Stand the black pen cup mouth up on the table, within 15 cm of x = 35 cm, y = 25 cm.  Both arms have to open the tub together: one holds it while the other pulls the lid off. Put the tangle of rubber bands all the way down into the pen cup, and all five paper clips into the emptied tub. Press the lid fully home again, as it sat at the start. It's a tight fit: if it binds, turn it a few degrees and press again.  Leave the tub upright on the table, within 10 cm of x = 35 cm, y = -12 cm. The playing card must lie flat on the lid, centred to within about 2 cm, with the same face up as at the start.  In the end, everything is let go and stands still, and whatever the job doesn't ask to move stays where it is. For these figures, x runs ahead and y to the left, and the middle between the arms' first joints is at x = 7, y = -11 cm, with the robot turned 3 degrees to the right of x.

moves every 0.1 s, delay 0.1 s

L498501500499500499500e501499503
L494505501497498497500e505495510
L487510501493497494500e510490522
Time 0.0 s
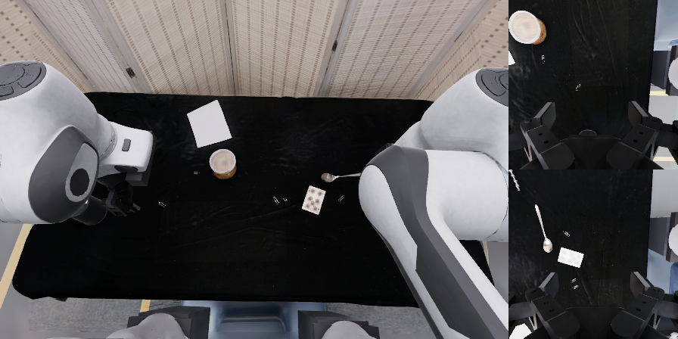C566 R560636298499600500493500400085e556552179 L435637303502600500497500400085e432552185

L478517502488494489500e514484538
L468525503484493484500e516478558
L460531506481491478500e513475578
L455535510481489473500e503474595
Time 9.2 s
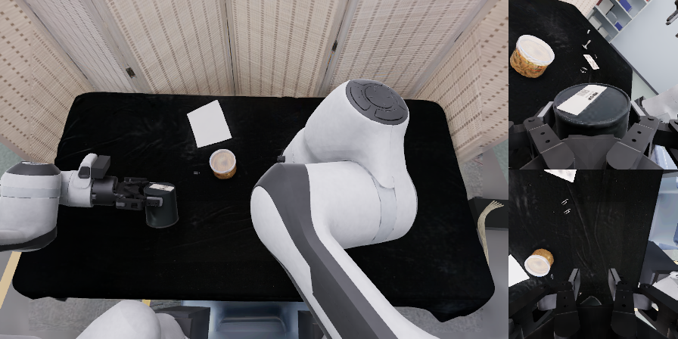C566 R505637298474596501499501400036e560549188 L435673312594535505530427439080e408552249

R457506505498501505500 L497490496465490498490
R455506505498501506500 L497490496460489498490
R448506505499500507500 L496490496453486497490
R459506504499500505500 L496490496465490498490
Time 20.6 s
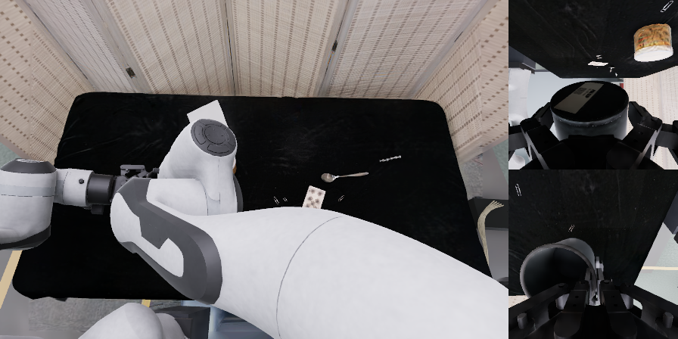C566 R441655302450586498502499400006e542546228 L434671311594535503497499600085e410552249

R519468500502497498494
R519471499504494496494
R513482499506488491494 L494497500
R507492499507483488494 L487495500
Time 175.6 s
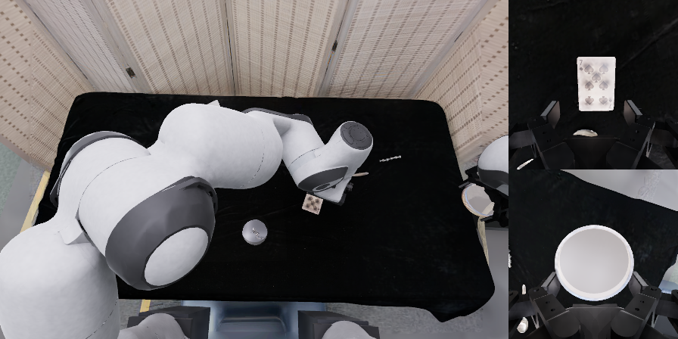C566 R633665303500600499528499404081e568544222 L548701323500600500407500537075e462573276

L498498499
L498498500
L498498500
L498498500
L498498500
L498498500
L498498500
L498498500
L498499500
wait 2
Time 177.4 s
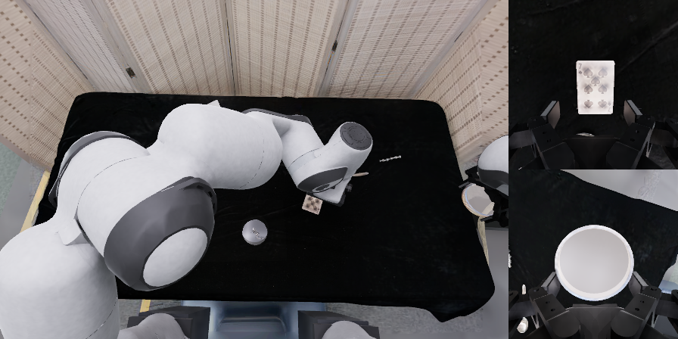C566 R633665303500600499528499404081e568544222 L546702322499600499407499536075e462573276

L497521497502500498500
L499521499502500498500
L500521500502500498500
L501519501
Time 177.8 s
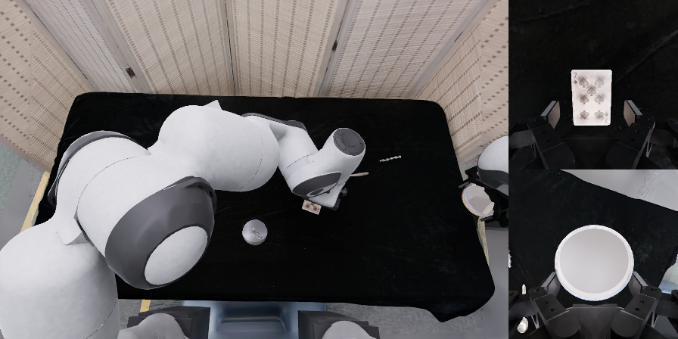C566 R633665303500600499528499404081e568544222 L544705320499600498407500536075e461573276

L502518501
L503518502503500499500
L503518502503500499500
L504518502503500499500
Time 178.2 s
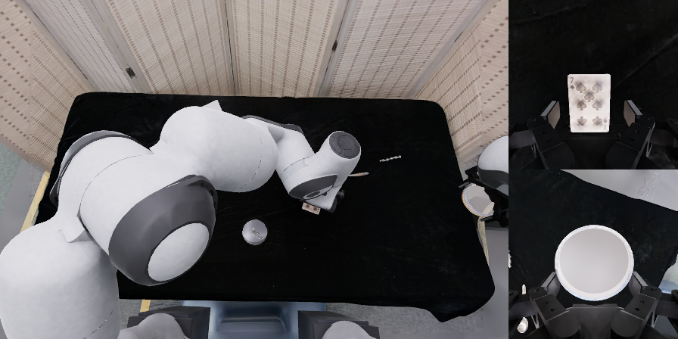C566 R633665303500600499528499404081e568544222 L543708320500600498407500537075e462574277

L505517502503500499500
L506516502503499499500
L506515502503499499500
L506513503503499500500
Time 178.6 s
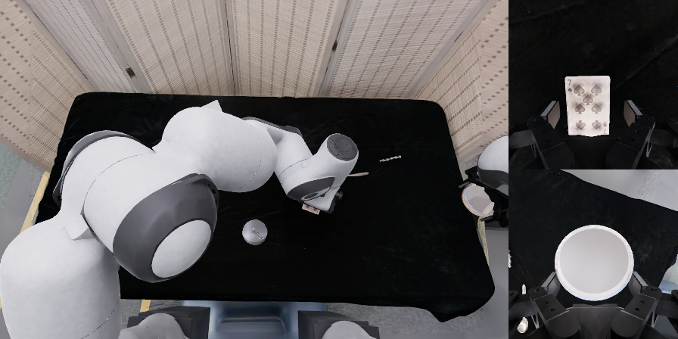C566 R633665303500600499528499404081e568544222 L543710320500600498407501537075e462574277

L506512503503499500500
L506511503503499500500
L506510503503499500500
L506510504503499499500
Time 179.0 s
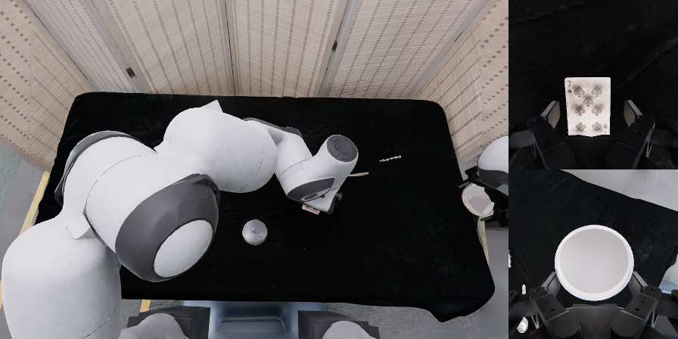C566 R633665303500600499528499404081e568544222 L543710320500600498407500537075e462575277

L506509503
L505507503
L503504503
L503501503
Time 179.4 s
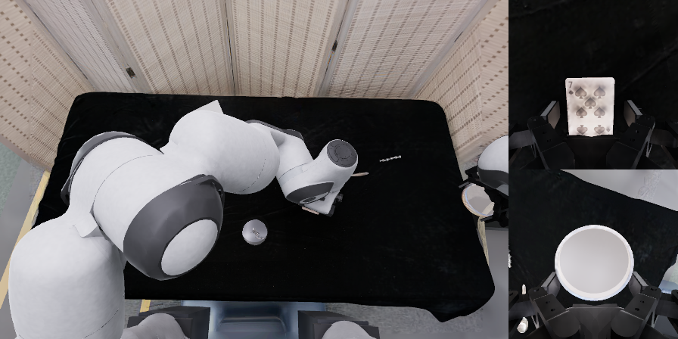C566 R633665303500600499528499404081e568544222 L544713320500600500407500537075e463576278

L502498503
L501498502
hold
hold
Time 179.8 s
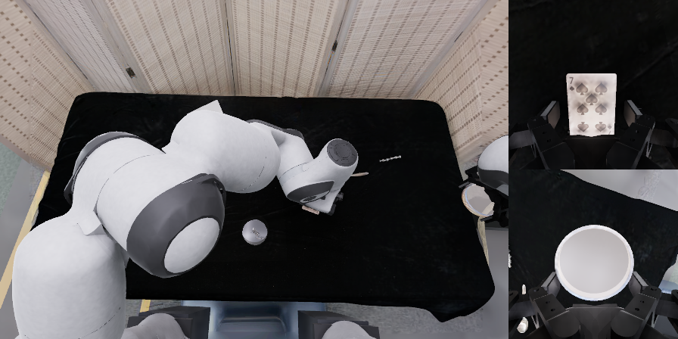C566 R633665303500600499528499404081e568544222 L545713321501600501407501536075e463577278

L499499498
L499499498
L499499499
L498499499
L498499499
L498499499
L498499499
L498499499
L498499499
L498499499
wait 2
L499499499500500501494
L499499499500500500494
L500499499500500500490
L500499500500500500495
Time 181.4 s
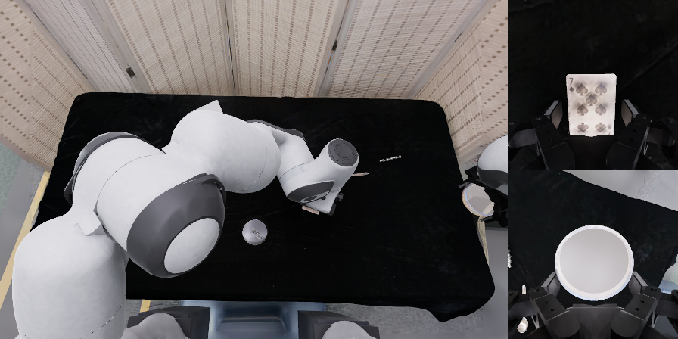C566 R633665303500600499528499404081e568544222 L544713320500600500407500537069e464577278

L499499500500500500491
L499500499500500500495
L499500499500500500495
L498501499
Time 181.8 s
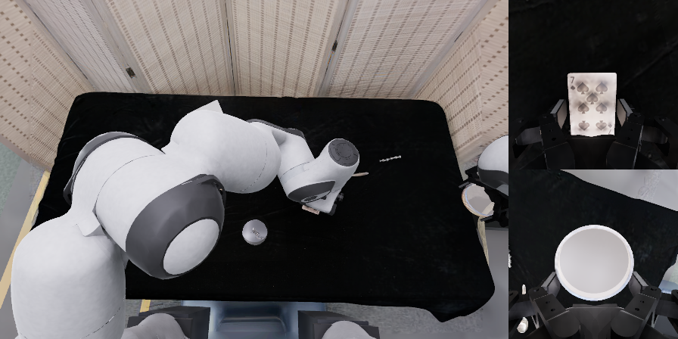C566 R633665303500600499528499404081e568544222 L545712321501600501407500537060e463576278

L498501499500500500494
L498501499500500500495
L498501499
L498503499
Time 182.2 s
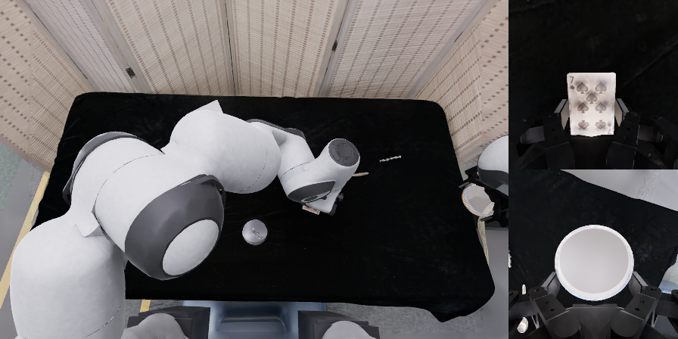C566 R633665303500600499528499404081e568544222 L545712320501600501407500537054e463576278

L498499499
L498496499
L496489500
L493481500
R489502503 L484470501
R478504506 L476461502
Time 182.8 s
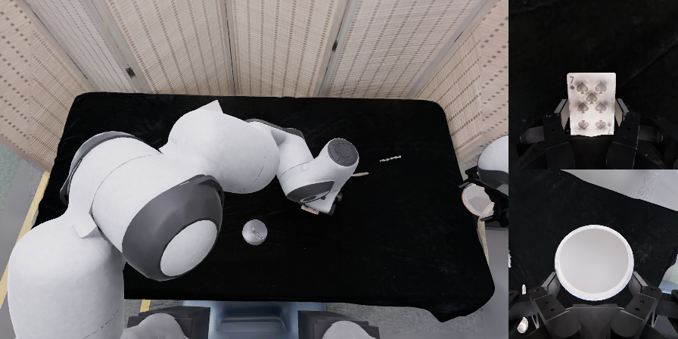C566 R633665303500600499528499404081e568544223 L543710321500600501407499536054e462574277

R479504506 L480465501
R468504508 L477468500499499499500
R461504509 L476473498498497499500
R453504510 L475476497498496499500
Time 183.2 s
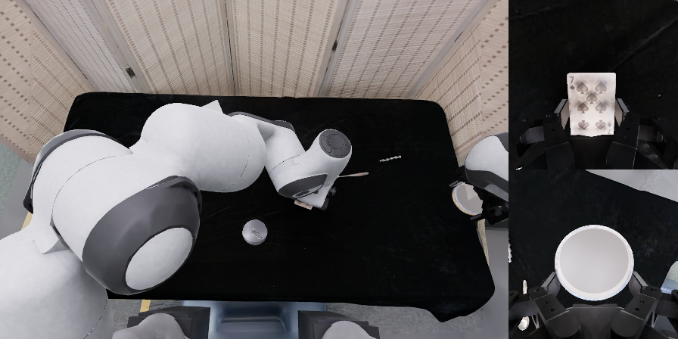C566 R626667305500600498528498404081e567544223 L535702322499600502406499534054e457568273

R461502507 L481481497498497499500
R460501507 L479483498499495499500
R459501506 L476485499499492498500
R455502508 L472487500499489498500
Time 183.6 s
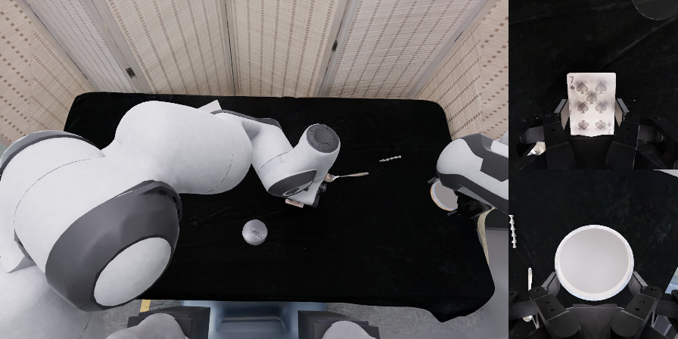C566 R615669308500600498528498404081e565544222 L527699322498600501404498528054e453564270

R462501506 L479488500499490498500
R460502506 L477488501500488498500
R459502506 L476488501500486497500
R455503508 L473488502501484497500
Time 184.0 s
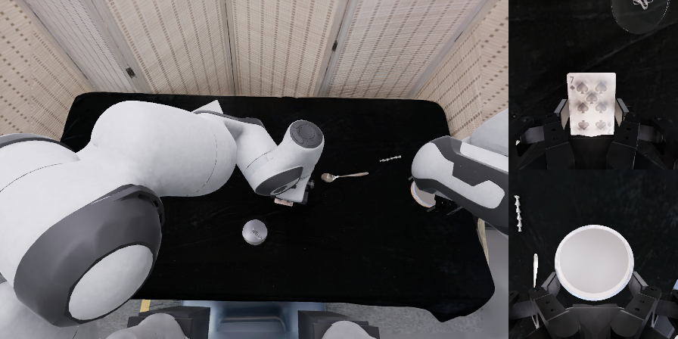C566 R603671311500600498528498404081e563544221 L518698323498600500402498518054e449561267

R463501506 L478489502501487497500
R461502507 L476489503501487498500
R459502507 L474489503501485498500
R453503508 L471489504501484498500
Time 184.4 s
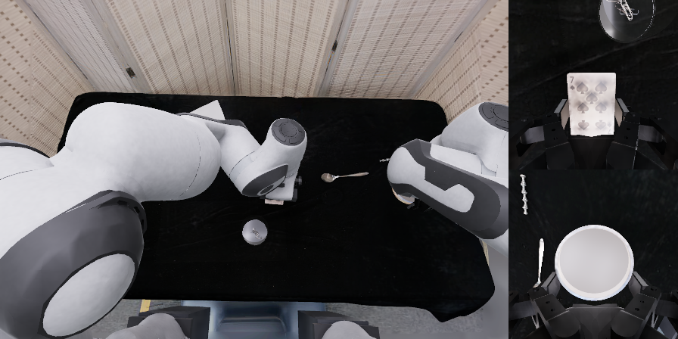C566 R593673314501600498529498404081e562544222 L510697323498600499400498504054e446558264

R461502506 L478490504502487498500
R459503506 L476489505502487498500
R458504507502501502490 L475489505502485497500
R452505508502502503490 L471489505501483497500
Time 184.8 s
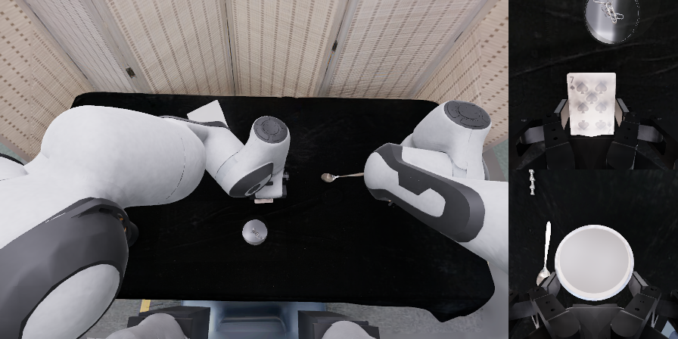C566 R582674316502600498530498405081e561544222 L501696324498600499400498491054e444555261

R460504506501502503490 L477490505502487498500
R458505504500501504490 L475489505502487498500
R456507503500501505490 L474489505502485498500
R451509503499500506490 L470489506502483498500
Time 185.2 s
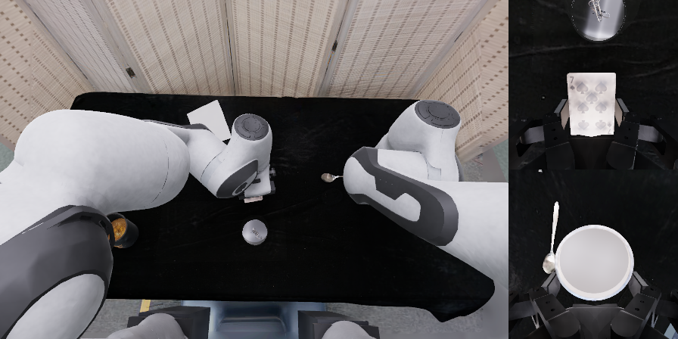C566 R570675317501600499531499405081e559544223 L492695324498600499403498477054e441553258

R462508502499501505490 L478490506502487498500
R460509501499500506490 L476490506502487498500
R458511499498500507490 L475489506502486498500
R451512497497499508490 L470489506502484498500
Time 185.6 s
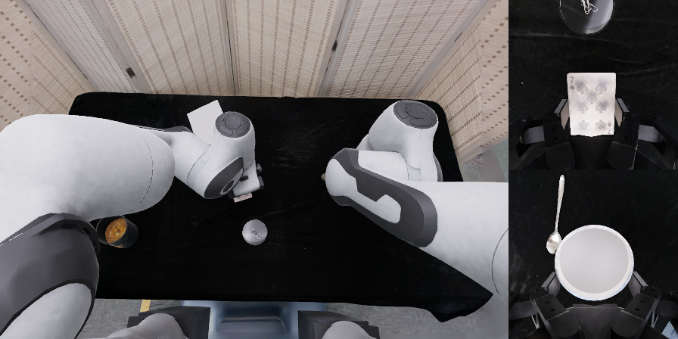C566 R559676317497600498532499405081e558544223 L483695325498600498407498464054e439551255

R447513494497497509490 L466489507502482498500
R446514491496495510490 L464489508502482498500
R447513489496494510490 L464489508503482498500
R462511492497495508490 L476490507503487498500
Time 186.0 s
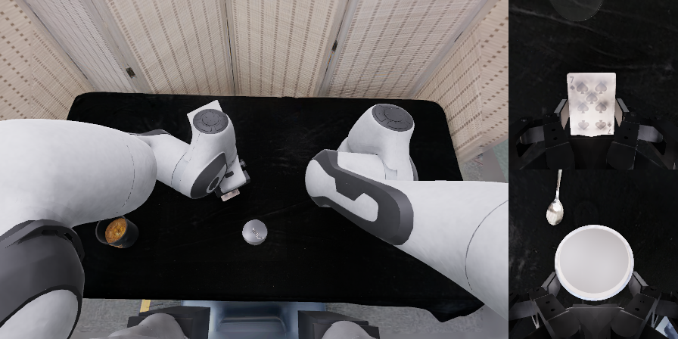C566 R544679314490599495535499406081e557544225 L471693326499600498414498449054e438550252

R462510490496495509490 L477490507503487499500
R460510488496494510490 L477489507502486499500
R454511485495493512490 L473489508502484499500
R461509487495494509490 L478490507502487498500
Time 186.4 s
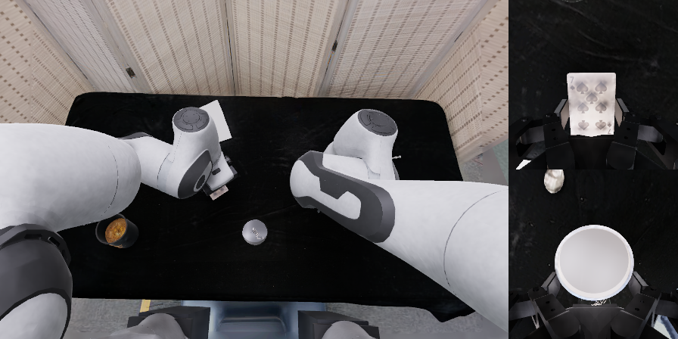C566 R534680311483598492540500408081e555544226 L462693327498600498422498438054e436549250

R460510486495494509490 L481490506502489498500
R458511485495494509490 L484491505502490498500
R455512484495494510490 L487491506502491499500
R453515481495495509490 L492492506502493499500
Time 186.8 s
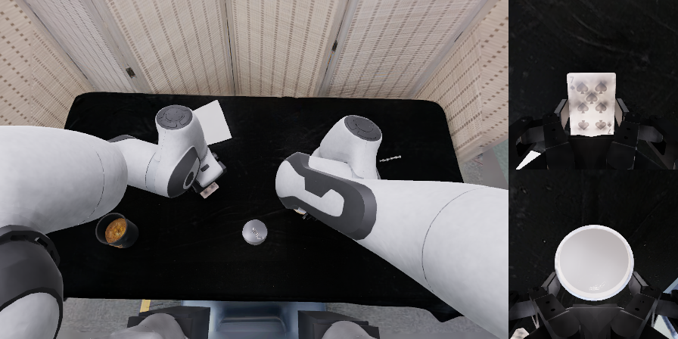C566 R523682307477596488545500411081e554544228 L456692327499600498428498430054e435548248

R452518480496496508490 L497492506502496499500
R461517483497497506490 L501493505502498499500
R462520484499498504490 L503493505
R465522485500499503490 L503493505
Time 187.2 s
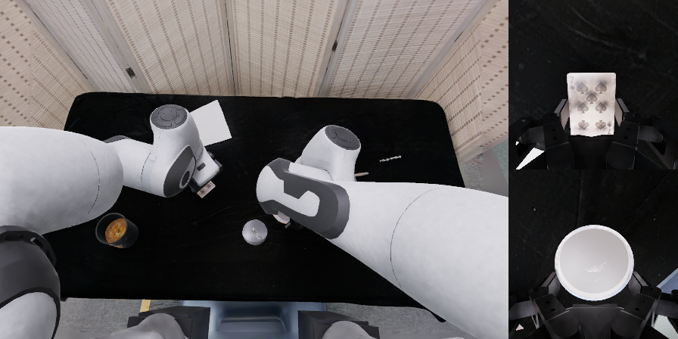C566 R512686301472595484547499412081e551545231 L454692328499600498430498429054e435548248

R471520488 L503493505
R473519488 L503493505
R475516490 L503495504
R477514491 L503497502
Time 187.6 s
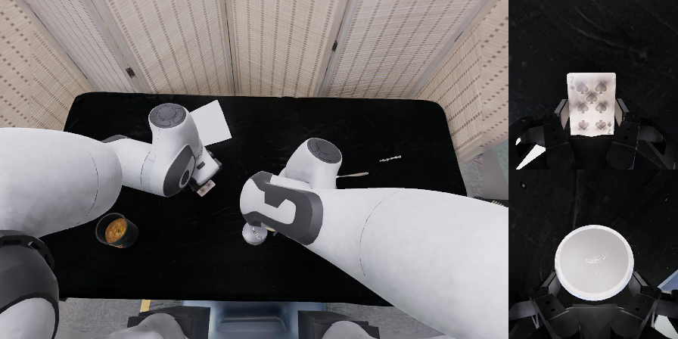C566 R504690297472595484548499412081e548546233 L454690329499600500431499428054e435548247

R479512492 L503500501
R481511493 L503501500
R484510494 L502502500
R485509495 L501502500
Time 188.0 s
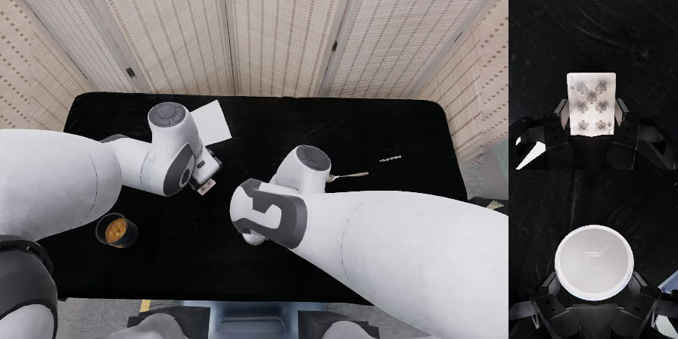C566 R500692295472595484548500412081e546546234 L455689329499600500431500428054e435548246

R487508496
R487508496
R487508496
R487508496
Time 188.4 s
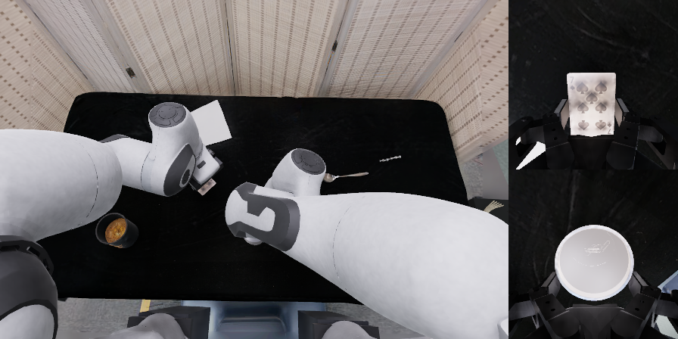C566 R498693294472595484548500413081e545546235 L455689329499600500431500428054e435548246

R489507497
R491506498
R492506499
R493505500
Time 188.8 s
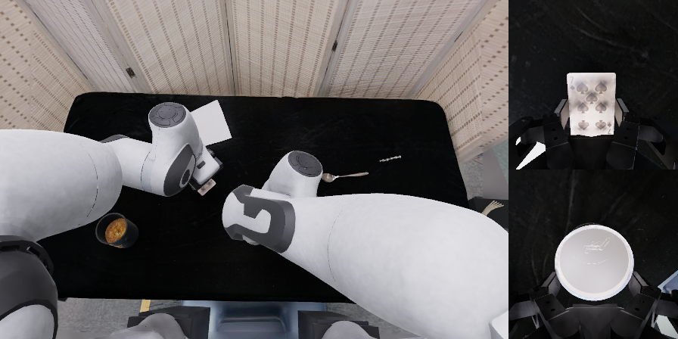C566 R497694293471594484548500412081e545547236 L455690329499600500431500428054e435548246

R494505500
R495504501
R497502502
R497500503
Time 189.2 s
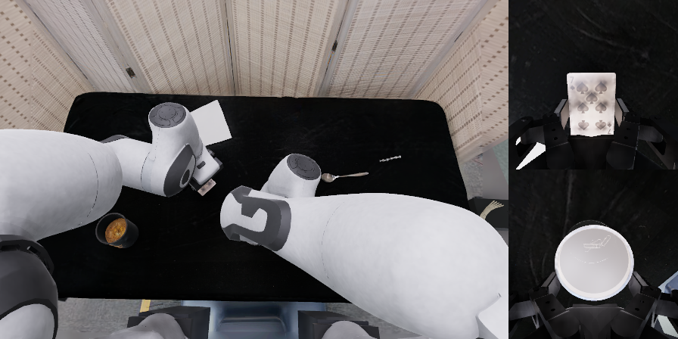C566 R495695293471594484548500412081e544547236 L455690329499600500431500428054e435548246

R498499503
R499499502
hold
hold
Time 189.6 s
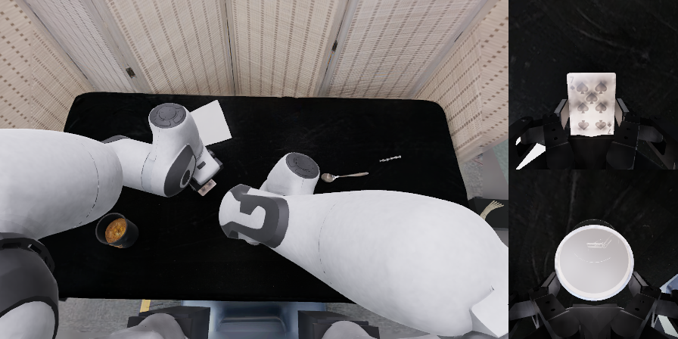C566 R495695294470594484548500412081e544547237 L455690329500600500431500428054e435548247

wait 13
R498500498
R496500497499500500490
R492500495
R489500494
R488500494
R487500493
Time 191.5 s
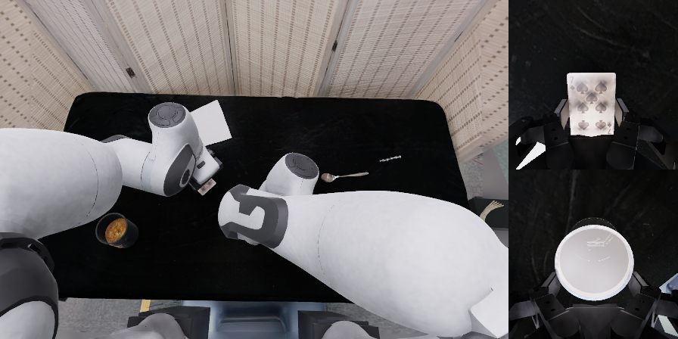C566 R494695293470594484548500412081e543547237 L455690329500600500431500428054e435548247

R487500494
R487500494
R487501495
R487501495
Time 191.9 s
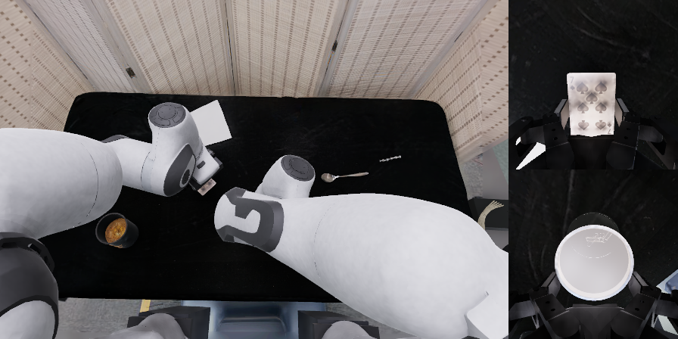C566 R492695291470594483549500413081e543547237 L455690329500600500431500428054e435548247

R489501497
R491501499
R493500500
R494500501
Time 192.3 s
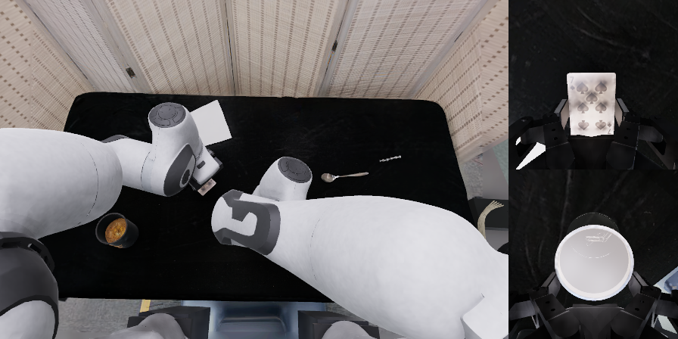C566 R490695290470594482549500413081e542547237 L455690329500600500431500428054e435548247

R494500501
R496501501
R498501501
hold
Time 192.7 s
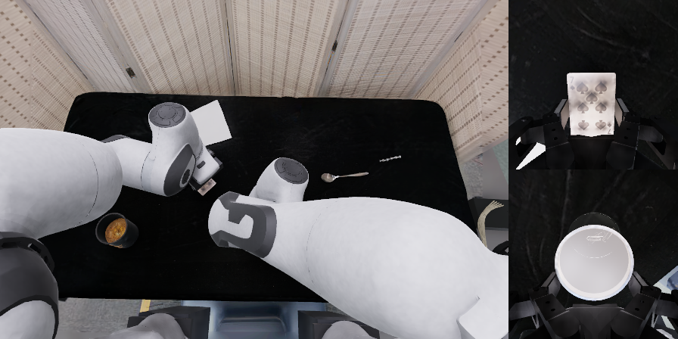C566 R489695290470594483548500412081e542547237 L455690329500600500431500428054e435548247

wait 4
R500500500
R499501500
R497502498501499498490
R495504497
R494506496502499495490
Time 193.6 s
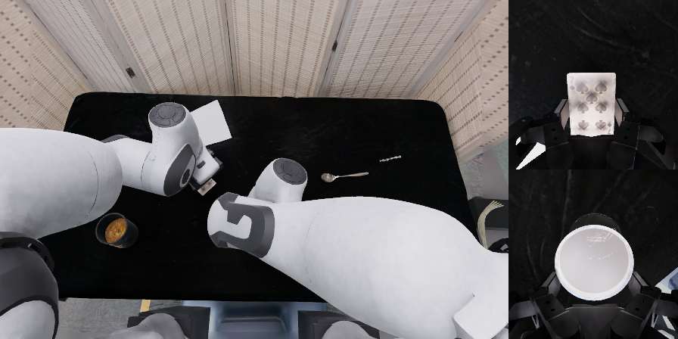C566 R488696290471594484547500412081e541548237 L455690329500600500431500428054e435548247

R494508495503499493490
R495510495504499491490
R496511495505499489490
R497513494506498488490
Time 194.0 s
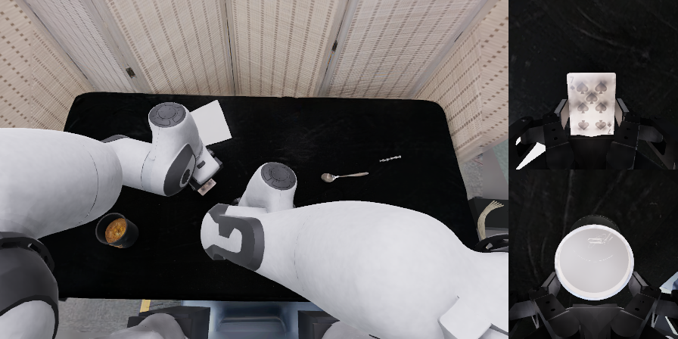C566 R486697290477597488547500412081e540548238 L455690329500600500431500428054e435548247

R499514493506498488490
R501514493506498488490
R503513495506499488490
R505513495505499488490
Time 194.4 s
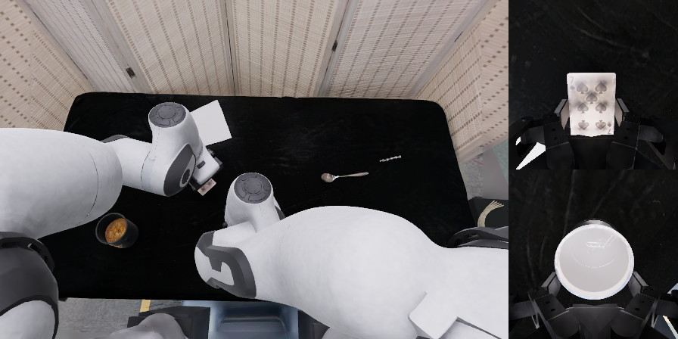C566 R484699289488599494548500412081e537549239 L455690329500600500431500428054e435548247

R504514495505499489490
R504514496504499491490
R504514497503500493490
R504513499502499495490
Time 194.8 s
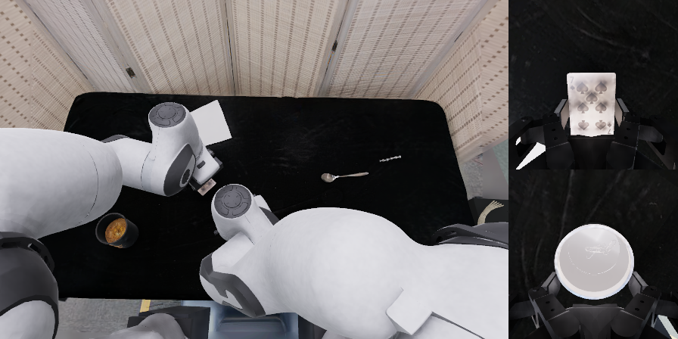C566 R484702288497600499548500412081e535550239 L455690329500600500431500428054e435548247

R504514499501499496490
R504517499500499497490
R504516499
R504516499
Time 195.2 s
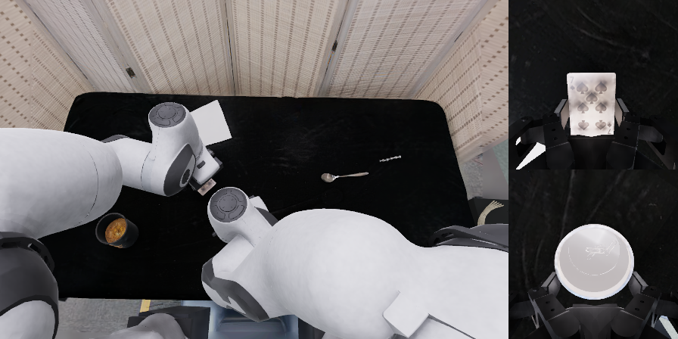C566 R484702288498600500547501412081e535550239 L455690329500600500431500428054e435548247

R504516499
R504516499
R504516499
R504516499
R504516499
R504516499
R503514499
R503513499
R502508500499500499490
R500503500
R500502500499500500490
R499500500
R500500499498500501514
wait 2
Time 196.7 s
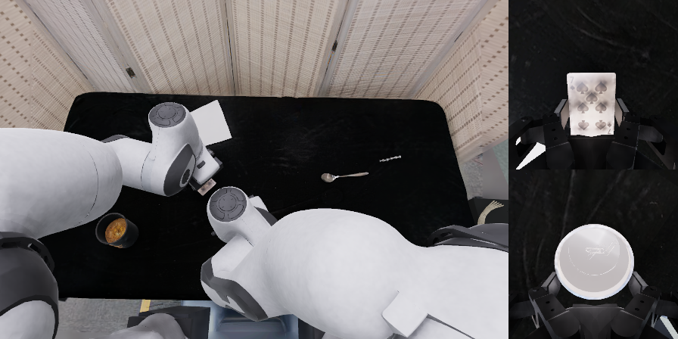C566 R483702288497600499546501411081e534550239 L455690329500600500431500428054e435548247

R503500501
R500500500
R497499498
R491496494
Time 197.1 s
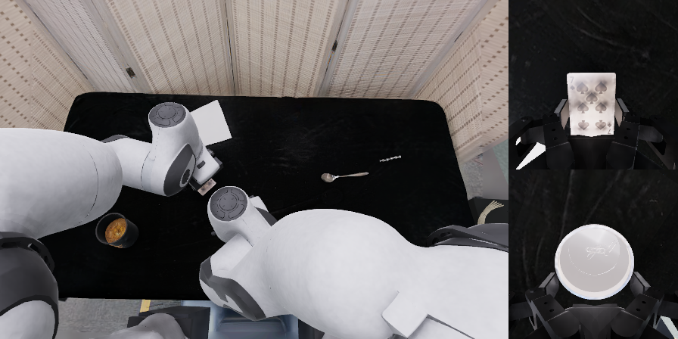C566 R482701288497600499547501412085e534550239 L455690329500600500431500428054e435548247

R486493491
R487481491
R490468491
R505461496
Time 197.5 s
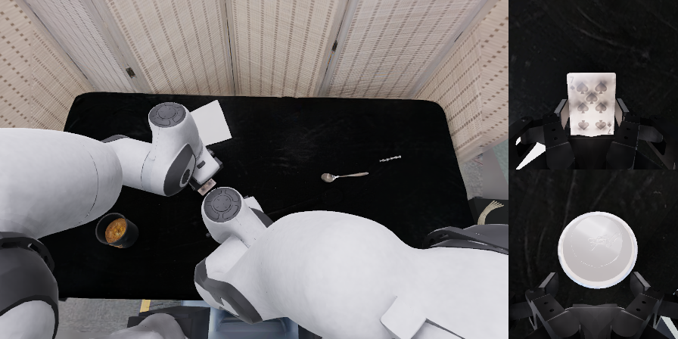C566 R479700287497600498549500413085e535549237 L455690329500600500431500428054e435548247

R519454500
R535460504
R549467508
R557476509
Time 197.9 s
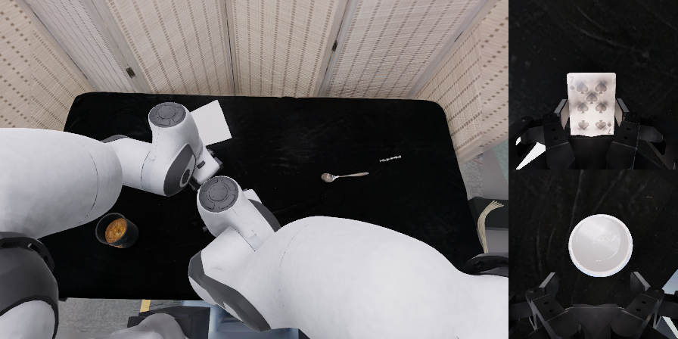C566 R482690290497600498548500412085e541547233 L455690329500600500431500428054e435548247

R546484503
R545486502
R544486501
R549485504
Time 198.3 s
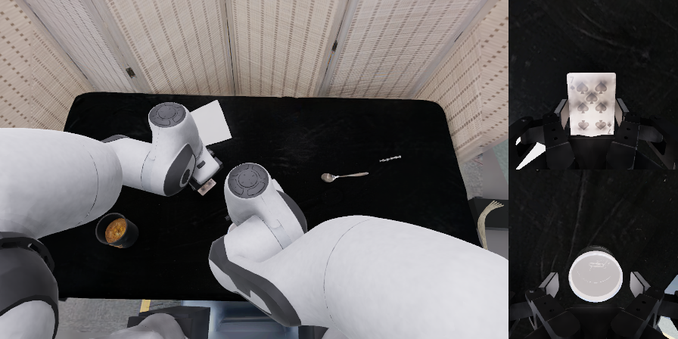C566 R494688294497600498547500412085e547545229 L455690329500600500431500428054e435548247

R541485502
R543484503
R544484503
R549484504
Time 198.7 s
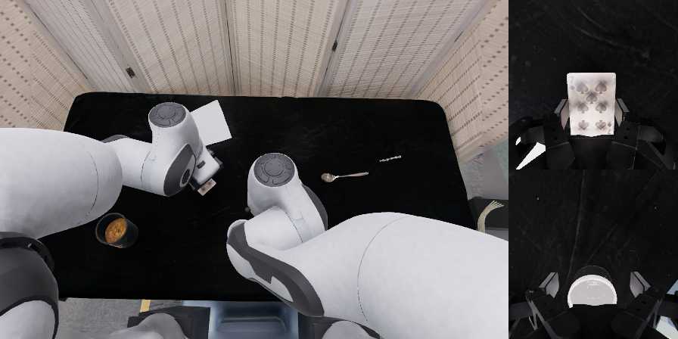C566 R505686298497600498546500411085e551544227 L455690329500600500431500428054e435548247

R541486501
R543486501
R545485502
R550485504
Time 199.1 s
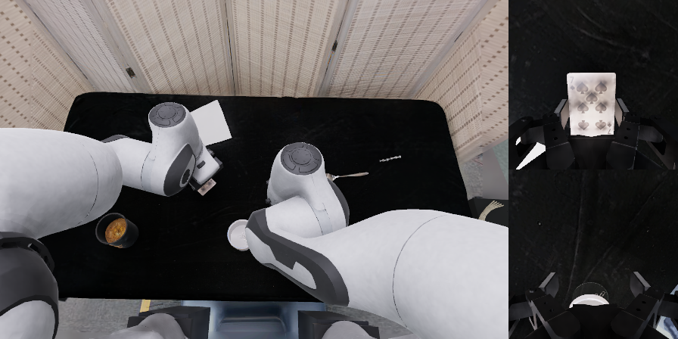C566 R516684302496600498546500411085e555544225 L455690329500600500431500428054e435548247

R541486501
R542486501
R542486501
R547485502
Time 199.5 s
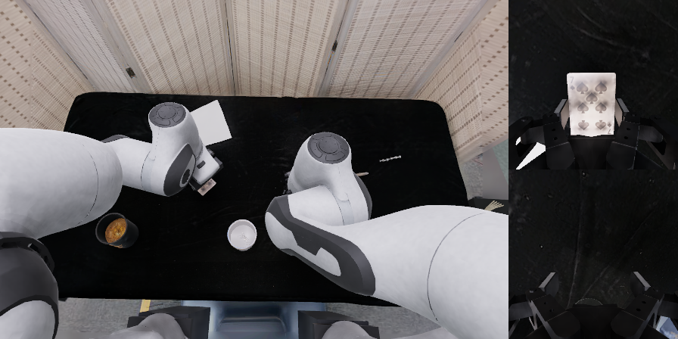C566 R527682306496600498546500411085e558544223 L455690329500600500431500428054e435548247

R538487500
R540486501 L504500495
R541485503 L508500491
R546484506 L512500486
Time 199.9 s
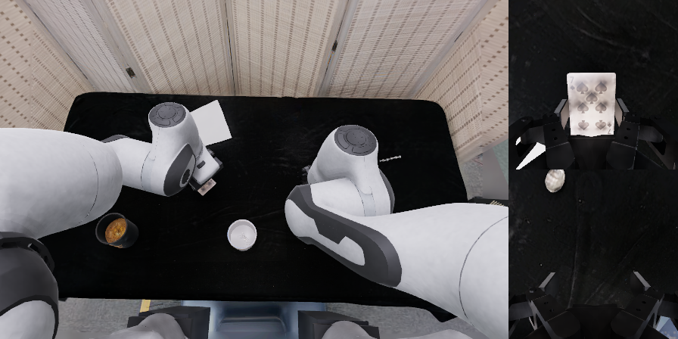C566 R538680309496600498546500411085e560544222 L455690329500600500431500428054e435548247

R537486503 L512500486
R538486504 L517499479
R539486504 L522498472
R544485506 L528496466501497500500
